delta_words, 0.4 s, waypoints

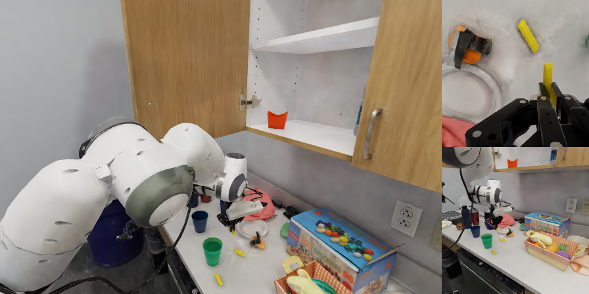R 45 597 759, -2 99 12, -93 3 -37, 8. Camera 700, 0 30 95, 100 0 0

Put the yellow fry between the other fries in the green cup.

R left 61 up 12 near 51 tipaway 3 ccw 33 tipright 1 close 8
